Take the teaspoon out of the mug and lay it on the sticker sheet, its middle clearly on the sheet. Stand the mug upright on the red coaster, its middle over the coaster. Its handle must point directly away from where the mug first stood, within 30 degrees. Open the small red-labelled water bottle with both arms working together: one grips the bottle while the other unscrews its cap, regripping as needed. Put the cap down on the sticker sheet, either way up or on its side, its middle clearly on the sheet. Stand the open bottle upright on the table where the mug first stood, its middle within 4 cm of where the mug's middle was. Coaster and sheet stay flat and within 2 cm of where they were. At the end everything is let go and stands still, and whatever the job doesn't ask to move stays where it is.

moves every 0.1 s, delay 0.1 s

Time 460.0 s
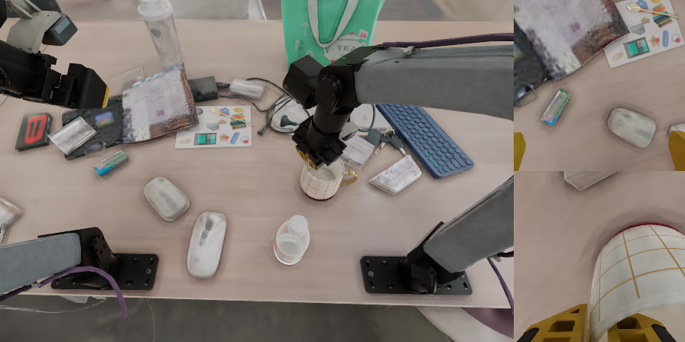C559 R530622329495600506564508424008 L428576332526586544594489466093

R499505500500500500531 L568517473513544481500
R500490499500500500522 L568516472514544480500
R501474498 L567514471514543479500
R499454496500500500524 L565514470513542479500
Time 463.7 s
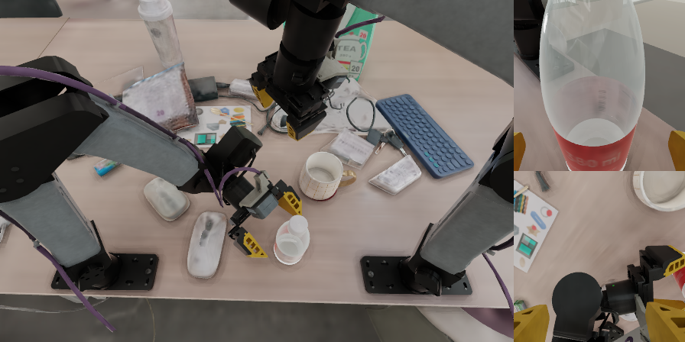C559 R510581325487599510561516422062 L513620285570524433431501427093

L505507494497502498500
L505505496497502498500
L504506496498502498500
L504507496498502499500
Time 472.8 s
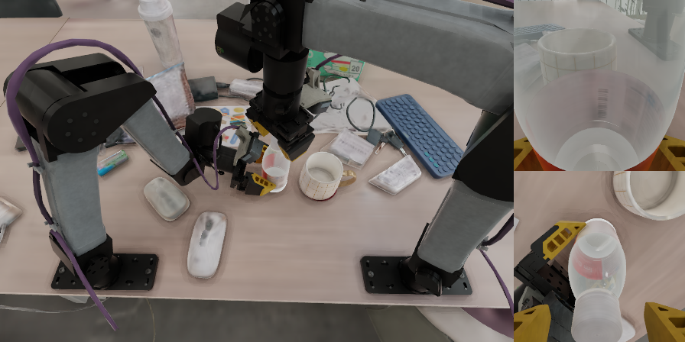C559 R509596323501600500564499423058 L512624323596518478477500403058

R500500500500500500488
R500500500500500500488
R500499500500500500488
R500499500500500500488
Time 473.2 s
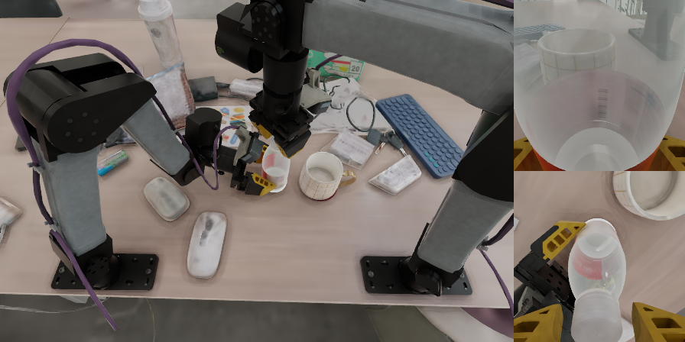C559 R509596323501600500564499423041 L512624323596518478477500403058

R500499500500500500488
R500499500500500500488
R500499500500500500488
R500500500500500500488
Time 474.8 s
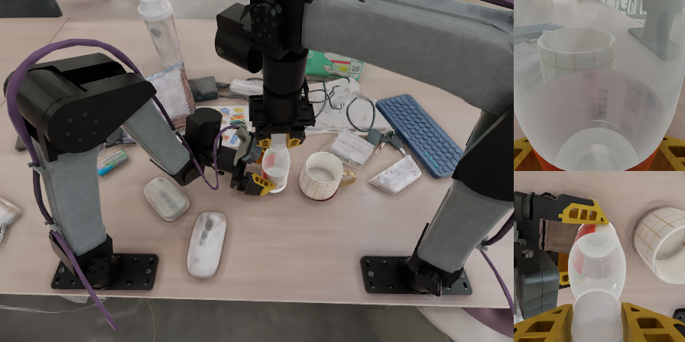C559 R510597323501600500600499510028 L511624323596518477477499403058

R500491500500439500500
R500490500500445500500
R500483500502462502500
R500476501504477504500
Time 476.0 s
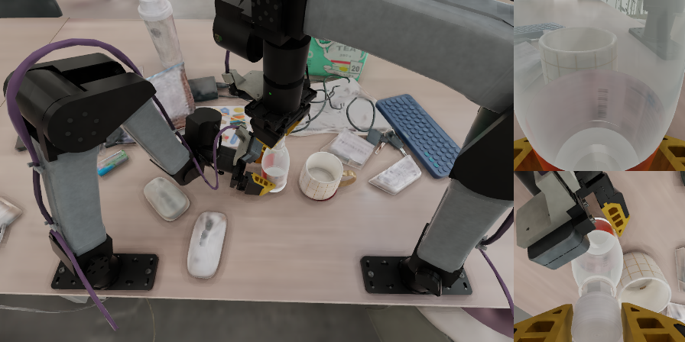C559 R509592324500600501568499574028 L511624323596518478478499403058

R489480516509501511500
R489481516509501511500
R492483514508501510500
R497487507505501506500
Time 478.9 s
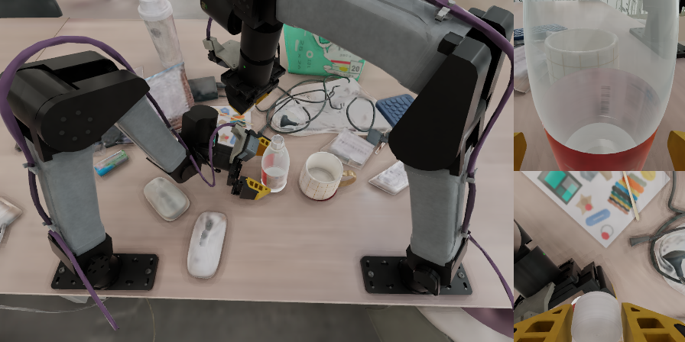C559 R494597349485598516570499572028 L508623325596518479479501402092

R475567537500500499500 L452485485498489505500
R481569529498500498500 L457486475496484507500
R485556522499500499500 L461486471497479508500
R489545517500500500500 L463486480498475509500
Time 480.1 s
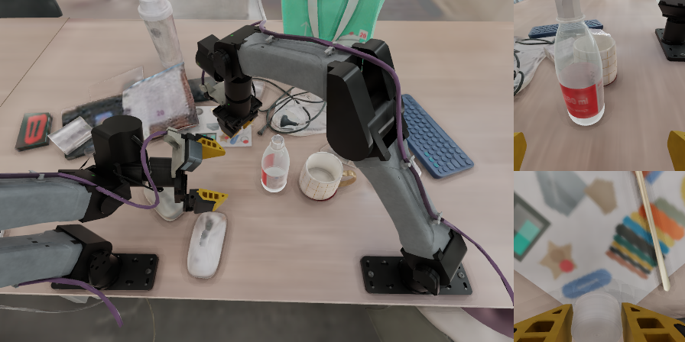C559 R486629359491599511570499572028 L484609315596526512511505401092

R499510506 L495509501496496502500
R500508504 L497505501497497501500
R499504502 L499502501
L500499501
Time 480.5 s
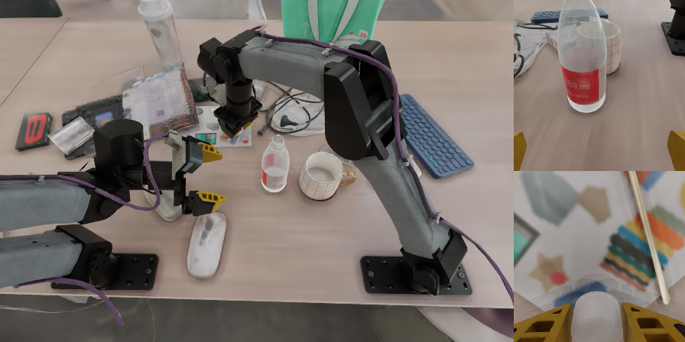C559 R486632361490599511570499571028 L482612315595529515515500401092

L500498500
L501498500
hold
hold
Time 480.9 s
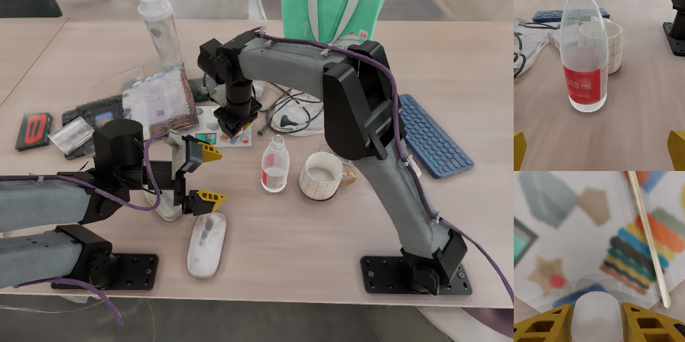C559 R486632361490599512570499571028 L482612315594529515516500401092

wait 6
R500504500
R500510500
R500509499500500500520
R500509499500500500520
R502509498499500499514
R502508498
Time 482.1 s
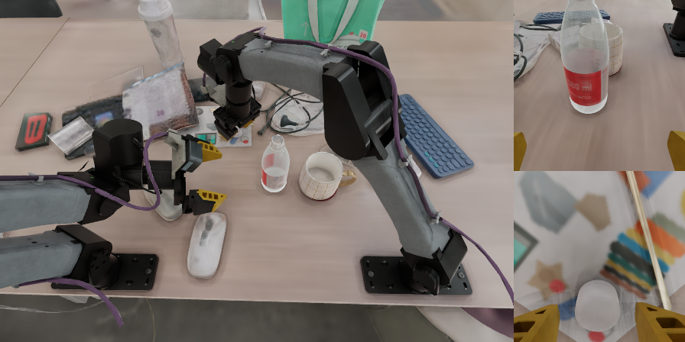C559 R485633362489599512570499571048 L482612316595529515516500401092

R502508497
R502507497
R502491498501500501500
R501475498502500502500
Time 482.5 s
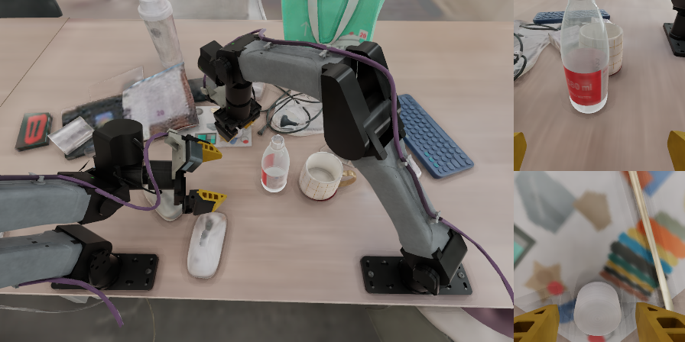C559 R486634361490599512570499571048 L482612316595529515516500401092

R504453495504500504500
R507433492506500506500
R515432485506500506500
R522440478506500506500
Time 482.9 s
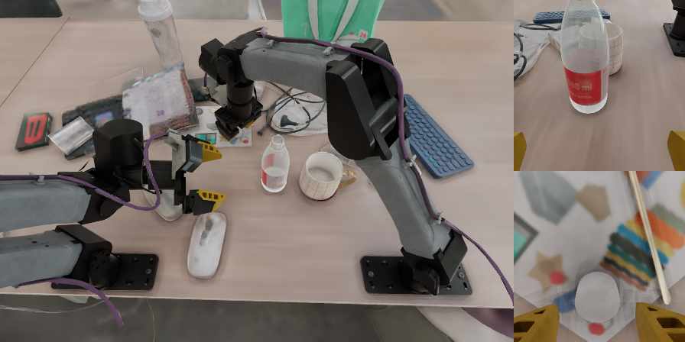C559 R487629360488598513570499571048 L482612316595529515516500401092

R518459481504500504500
R509474491503500503500
R498480501504500504500
R498482501503500504500
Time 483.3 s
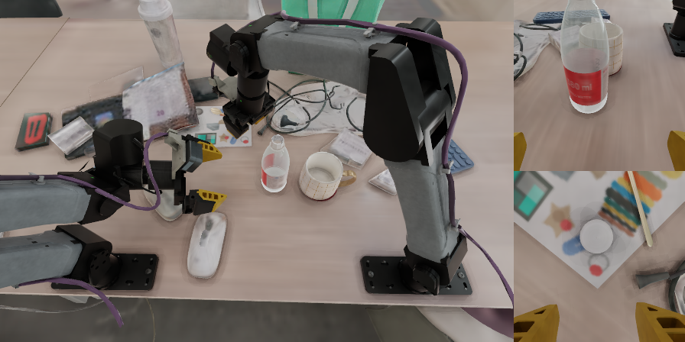C559 R493621355488598514570499571048 L482612316595529515516500401092

R498482501503500503500
R498482501503500503500
R499483501503500503500
R499483501503500503500
R499486501503500503500
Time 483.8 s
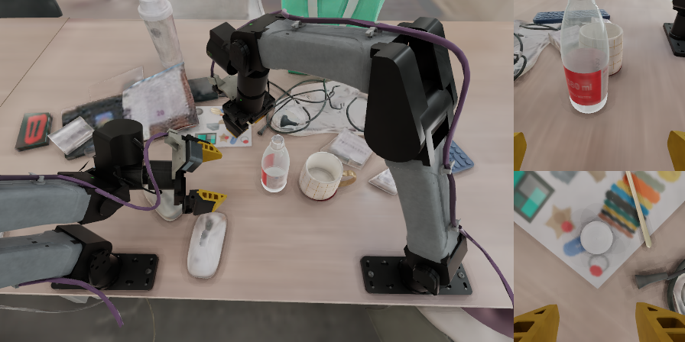C559 R492619355487598515570499571048 L482612316595529515516500401092

R499493500
hold
R500505499
R500505500
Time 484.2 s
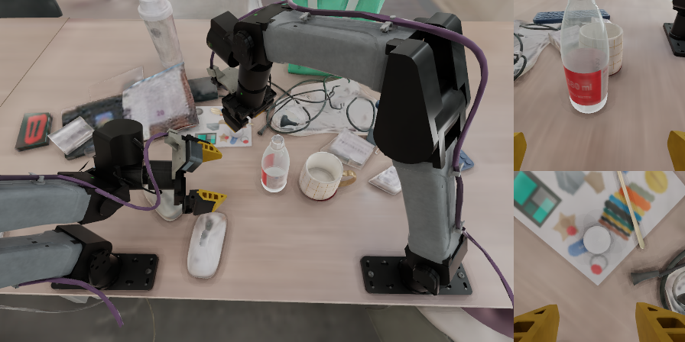C559 R492616355484597517570499571048 L482612316595529515516500401092

R500504500
R500504500
R500504500
R499503500
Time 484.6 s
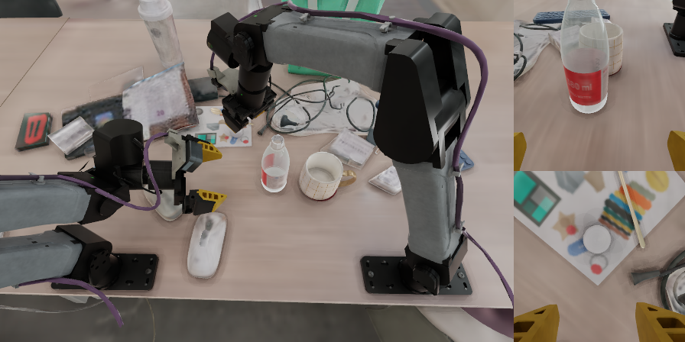C559 R492616355484597517570499571048 L482612316595529515516500401092

R500503500
R500503500
R500502500
R500503500
R500503500
R500502500
R500502500
R500502500
R500502500
R500502500
R500502500
R500502500
R500502500
R500502500
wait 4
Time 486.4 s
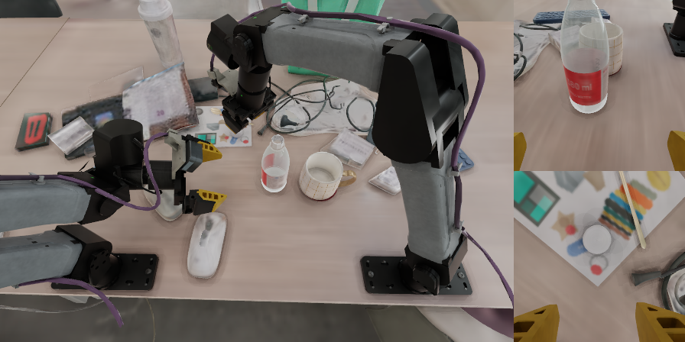C559 R492617355484597517570499571048 L482612316595529515516500401092

done
